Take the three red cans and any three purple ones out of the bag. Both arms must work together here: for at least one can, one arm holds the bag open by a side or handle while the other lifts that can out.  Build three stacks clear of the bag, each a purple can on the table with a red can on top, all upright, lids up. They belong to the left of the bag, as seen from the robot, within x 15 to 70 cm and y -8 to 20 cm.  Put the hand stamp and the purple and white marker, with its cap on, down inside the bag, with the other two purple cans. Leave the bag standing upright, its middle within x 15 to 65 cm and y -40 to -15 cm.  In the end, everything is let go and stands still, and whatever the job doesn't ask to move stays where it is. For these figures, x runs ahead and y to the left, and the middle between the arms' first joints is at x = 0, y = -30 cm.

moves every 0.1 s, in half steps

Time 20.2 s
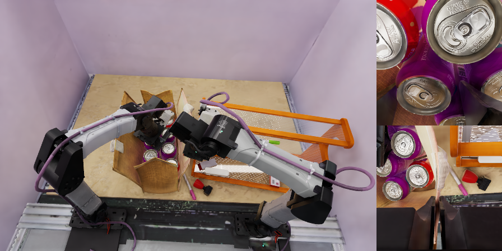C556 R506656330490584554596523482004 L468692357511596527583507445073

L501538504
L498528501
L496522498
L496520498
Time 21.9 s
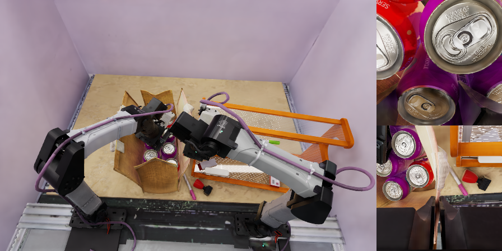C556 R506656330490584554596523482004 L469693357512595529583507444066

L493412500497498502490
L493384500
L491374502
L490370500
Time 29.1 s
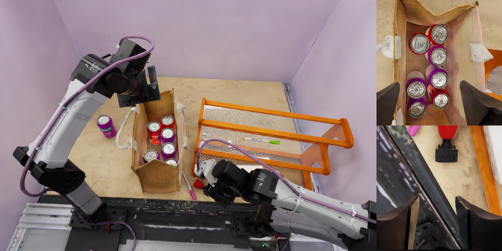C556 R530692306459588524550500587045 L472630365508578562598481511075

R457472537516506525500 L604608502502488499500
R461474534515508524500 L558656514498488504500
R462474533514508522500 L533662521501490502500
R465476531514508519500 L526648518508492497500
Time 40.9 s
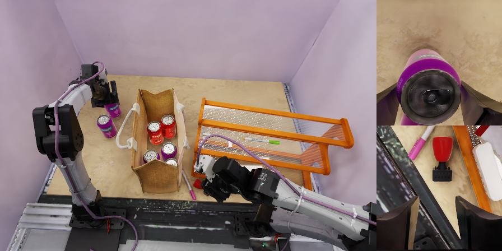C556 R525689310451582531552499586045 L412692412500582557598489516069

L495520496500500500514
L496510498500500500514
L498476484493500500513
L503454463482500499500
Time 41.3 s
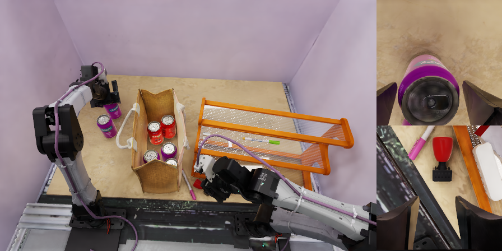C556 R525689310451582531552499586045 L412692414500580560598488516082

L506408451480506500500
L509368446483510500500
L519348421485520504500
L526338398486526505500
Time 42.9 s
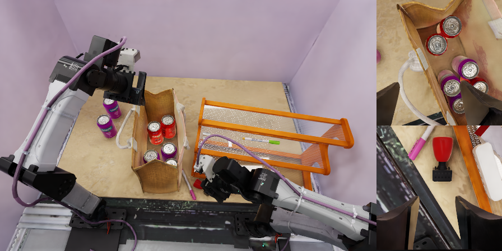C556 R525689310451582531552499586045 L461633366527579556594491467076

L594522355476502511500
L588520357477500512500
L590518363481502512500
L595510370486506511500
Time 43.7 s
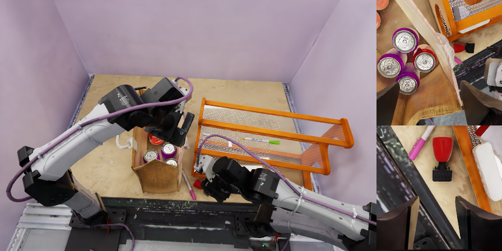C556 R525689310451582531552499586045 L493645337532586539587490451076

L480650550501492512500
L469634548505496506500
L460634540502496513500
L472614536503498508500
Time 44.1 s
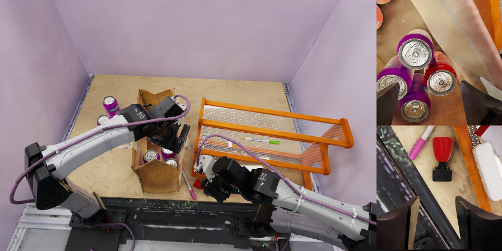C556 R525689310451582531552499586045 L489670344526589539589494455076

L475582523502500506500
L474564512500500507500
L477538502500500507500
L479522496499500508500
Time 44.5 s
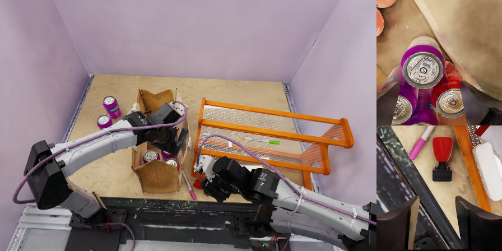C556 R525689310451582531552499586045 L487679347526588540589494455076

L480512493498500507500
L478508491496500508500
L478508491496498508500
L479510488497498510500
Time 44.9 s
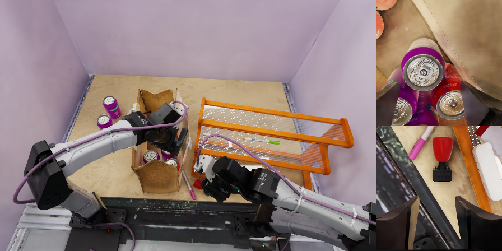C556 R525689310451582531552499586045 L487679347526588540589494455076

L479510488497498510500
L479508488496498508500
L482504489496500508500
L487502492498500507500
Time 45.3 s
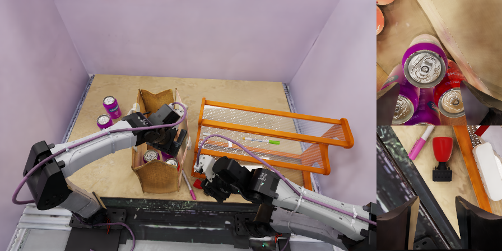C556 R525689310451582531552499586045 L486680346525589539589495455076

L489502496
L494502499
hold
hold
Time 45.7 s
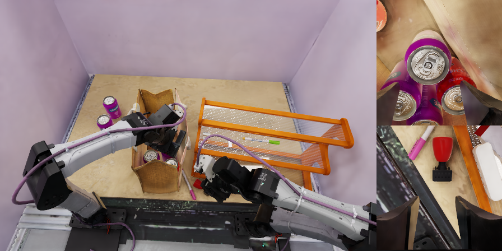C556 R525689310451582531552499586045 L485680346523590538589496455076

hold
L510514513502500496500
L516530525505500494500
L520550530505500494500
L521566532504500495500
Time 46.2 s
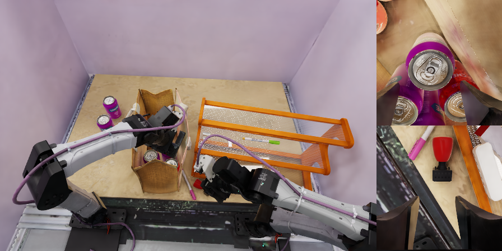C556 R525689310451582531552499586045 L484684347523589539589497455076

L520568527500500497500
L516568521497500500500
L515548516
L514532512
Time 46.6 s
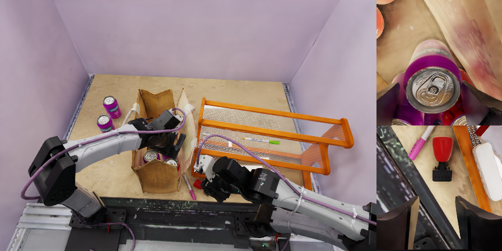C556 R525689310451582531552499586045 L485690349522589539590497456075

L514522509
L513522508
L512522506
L512522506
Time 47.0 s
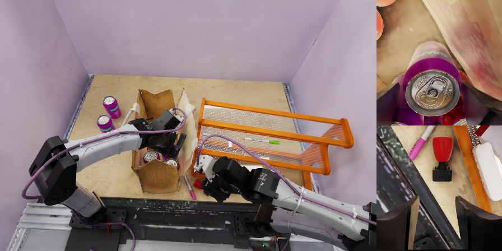C556 R525689310451582531552499586045 L485691349522589539590497456075

L511520504
L507514502
L504508499
L500504497
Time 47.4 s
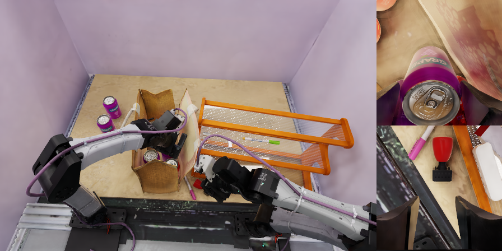C556 R525689310451582531552499586045 L486693350523589539590496456075

L499504496
L499504496
L499502496
L498502497
L498502497
L498502497
L498502497
L498502497
L498502497
L498502497
L498502497
L498502497
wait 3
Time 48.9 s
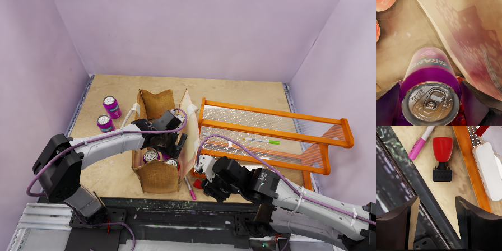C556 R525689310451582531552499586045 L486693350523589539590496456075

L498500497500500500475
L498500497500500500475
L497498500501500502483
L497498500501500502485
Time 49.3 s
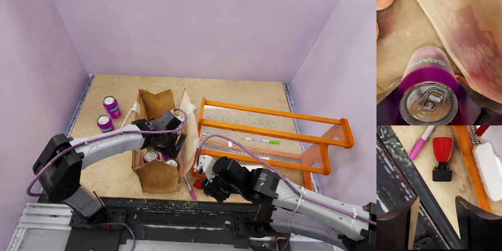C556 R525689310451582531552499586045 L486693350523589538589496455066

L497498500501500502485
L496500501501498502485
L496476501498498501490
L493452500
L493420508497500502490
L502390519
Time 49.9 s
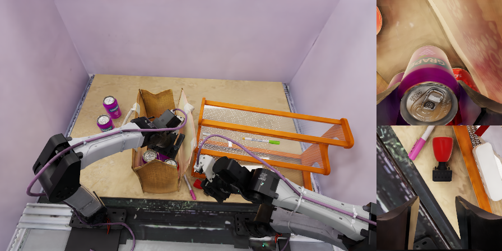C556 R525689310451582531552499586045 L484691348519592534590498456067

L511364524504500495490
L512354523508500491490
L512352516508500491490
L508354511510500493490
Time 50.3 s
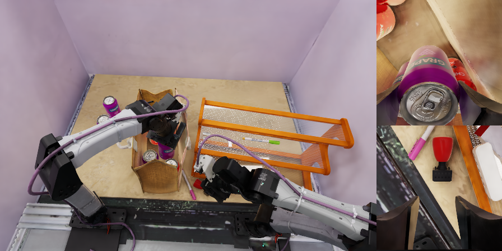C556 R525689310451582531552499586045 L485674351519592534590498456066

L500342503513498488490
L491328494518496481490
L478308484525492474490
L469288475534488465490
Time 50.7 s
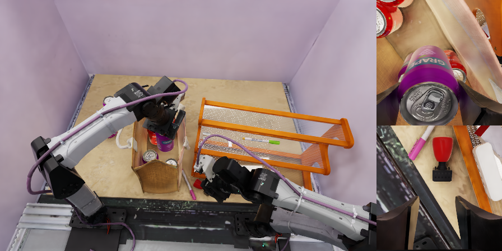C556 R525689310451582531552499586045 L484656350521591536590497456066

L453274470540486460490
L438264467546484458490
L404288472545480464490
L373322477541476472490
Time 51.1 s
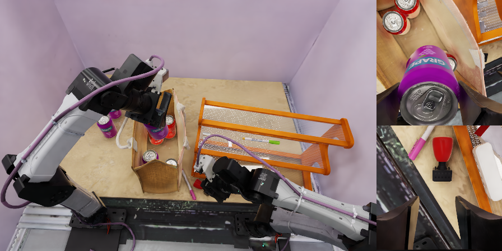C556 R525689310451582531552499586045 L476629346530581550591491460066

L339378488534474485490
L322414498529474496490
L322434502528476501490
L332442505530482503490
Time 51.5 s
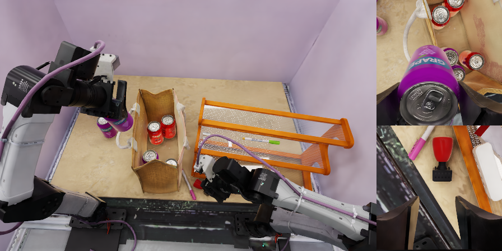C556 R525689310451582531552499586045 L446621346517578560598494479066

L342470515528482504490
L347494526529482506490
L383542534524484505490
L420568550524490505490
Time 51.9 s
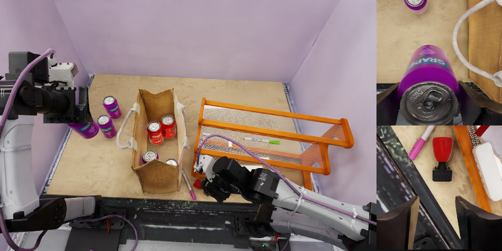C556 R525689310451582531552499586045 L420632344502583555600498501066

L462592563524498505490
L484600572524500502490
L486602578526498501490
L484602582526494501490
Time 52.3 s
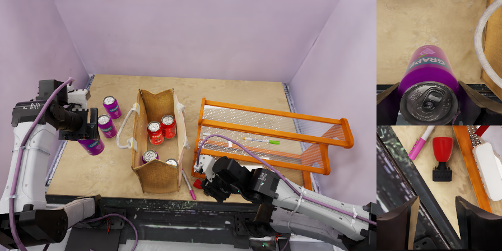C556 R525689310451582531552499586045 L417660345502590543600497502066

L481600582526492501490
L481600582524492502490
L483584578524492502490
L483572575522492503490
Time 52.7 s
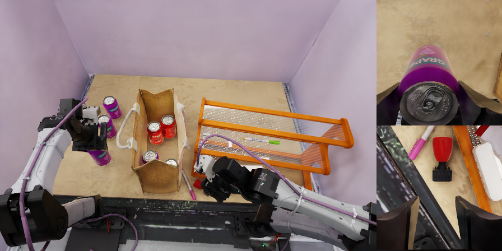C556 R525689310451582531552499586045 L416684346503593536600496503066

L485546564524492502490
L488526554524492502490
L488496551527494503490
L489478553527494503490
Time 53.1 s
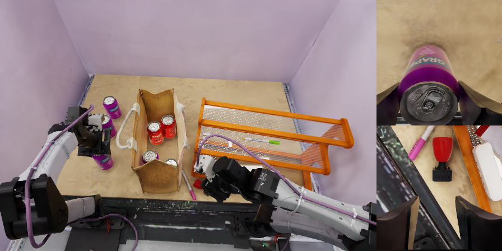C556 R525689310451582531552499586045 L416693347502594534600496504066

L489468553527494503490
L489468548524494502490
L491470544524494502490
L491470542521494502490
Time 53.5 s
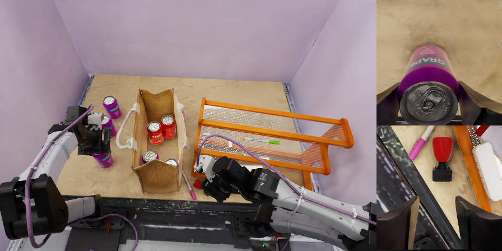C556 R525689310451582531552499586045 L416693348502593536600496504066

L493470540521496502490
L494474532518496501490
L496476525514498502490
L496478518511498502490
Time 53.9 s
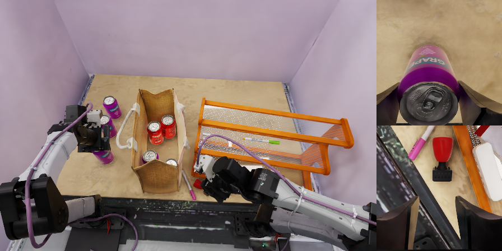C556 R525689310451582531552499586045 L415692352501591542600496506066

L498480511508500501490
L499484508
L499490506
L500496503
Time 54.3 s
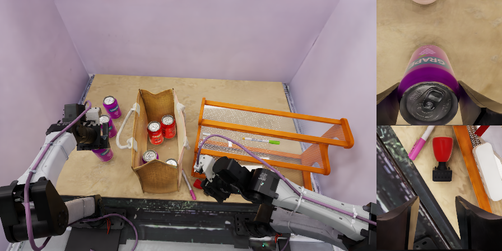C556 R525689310451582531552499586045 L415690353500589545600497506066

hold
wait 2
R479518516503498508500 L500508500
R457536532507496512500 L500516503500502500490
R462558533504496509500 L498524501
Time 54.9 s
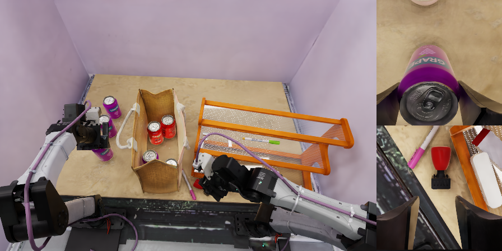C556 R522689313448579533553499585045 L414689354500589546600497506066

R480578523500496500500 L499532498
R494560509 L501534492496500498517
R497532502 L504536485492502499517
R497516500 L506500468483502498515
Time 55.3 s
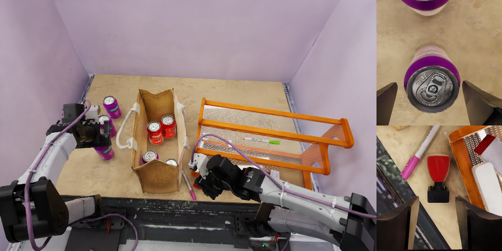C556 R520696316449580532552500585045 L414689356499587550600497507082

R502516496 L509472446475502496500
R507520492 L514424445473508497500
R508522491 L516394448474512499500
R510520493 L523378450475520503500
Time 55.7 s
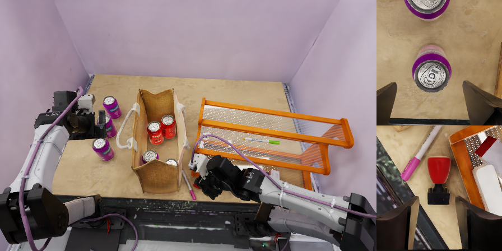C556 R520698315448580532552499586045 L413671358499585552600498506082

R506510495 L530380450473530507500
L542386456470534510494
L544396465468536514494
L571418485472534516494
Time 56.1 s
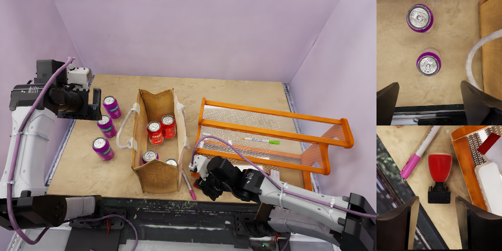C556 R521698315448580531551499586045 L419642360502581558600503492077

L594438500477534520500
L630480513482536519500
L644512523484532519500
L650538523484528522500
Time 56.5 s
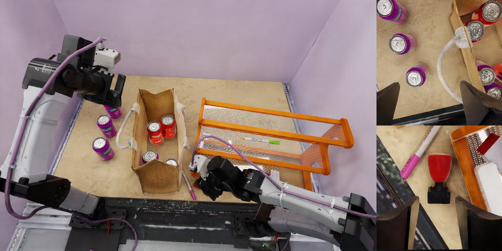C556 R521698315448580531551499586045 L442630365512579560594510468075

L650544528487526522500
L655538537494526522500
L657534543497526520500
L613578541493518520500
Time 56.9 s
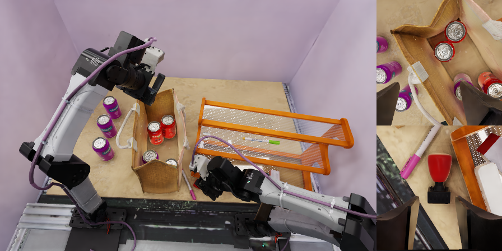C556 R521698315448580531551499586045 L470630372519577560586516452075

L567626533486512521500
L512670516483502520500
L487672512490500513500
L475654506499500506500
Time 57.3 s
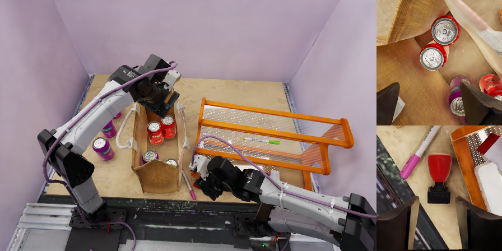C556 R521698315448580531551499586045 L474655373513585551583518448075

L472634506507500500500
L476624505507502500500
L480630500502504503500
L478618491495504506500
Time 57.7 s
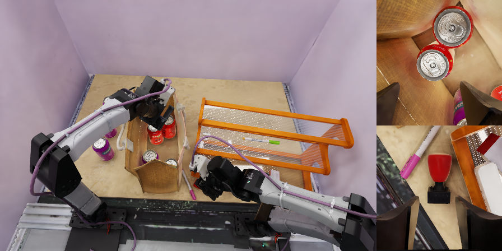C556 R521698315448580531551499586045 L470672373513583554584519450075

L474604482490504510500
L478570481490504510500
L479550478490502510500
L478542477490502510500
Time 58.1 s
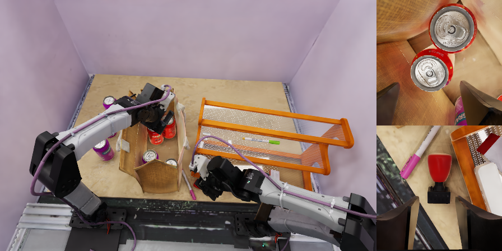C556 R521698315448580531551499586045 L470678374515583554584519449075

L477542475488502511500
L475542473487502512500
L474542472487502512500
L475538473487502512500
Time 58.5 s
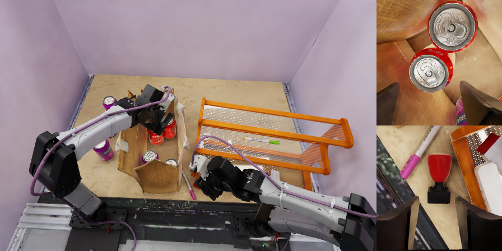C556 R521698315448580531551499586045 L469680373514583553583519448075

L479530478490500510500
L484518485490498507500
L486514488492498506500
L487510490494498505500
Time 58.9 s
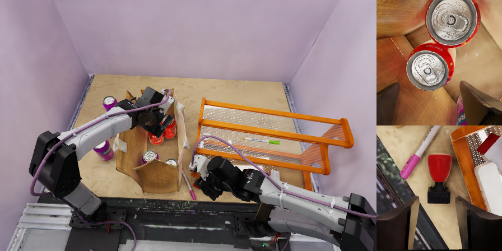C556 R521698315448580531551499586045 L468682372513584552583520447075

L490510490494498505500
L490508490495498504500
L493508490
L494506495
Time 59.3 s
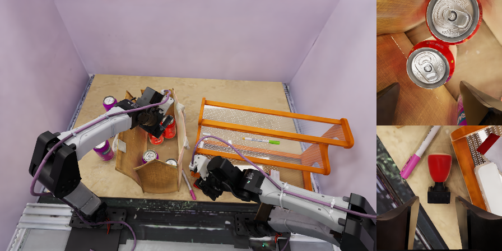C556 R521698315448580531551499586045 L468682372512585551582520447075

L496506495
L496506495
L496504498
hold
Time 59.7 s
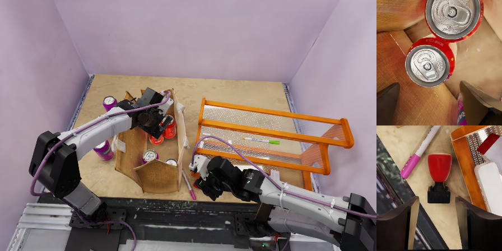C556 R521698315448580531551499586045 L467683371512586550582520447075

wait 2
R486512511502500503500 L505514516502500499500
R472524523504498509500 L510530530505500496500
R467544527504498509500 L515550536
R465552526504498509500 L521568544
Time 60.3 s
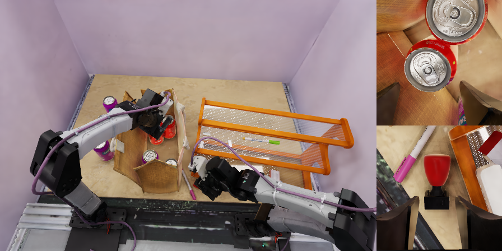C556 R521704316450581530552500585045 L467687372511586550583520447074

R469548518505496506500 L521570539502500499500
R474544512504496505500 L518562534
R476524511505496506500 L514538529
R478508511505498506500 L512522523
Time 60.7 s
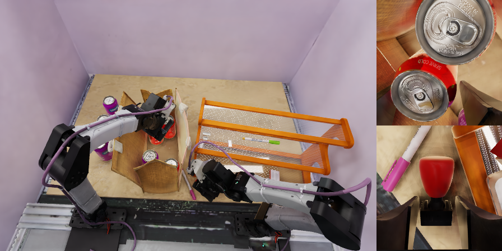C556 R520712317451582529552500586045 L468694374511586549583520447074

R478494511506498508500 L510518520
R484494509505498506500 L509518518
R486496508504498505500 L509518518
R488496507 L510518517
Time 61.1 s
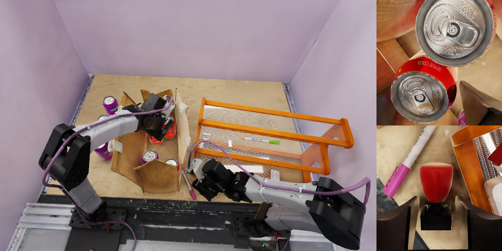C556 R519712318450581531552500586045 L468694374511586550583520447074

R491498504 L510516517
R492498503 L509516516
R494498502 L509516516
L508516517
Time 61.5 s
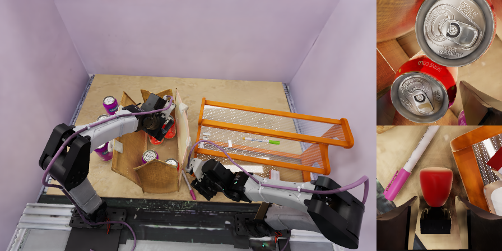C556 R518712318449580531551500586045 L468694374511586550583520448074

L508516517
L509516516
L509516516
R499498498500500500465 L509516516502502499476
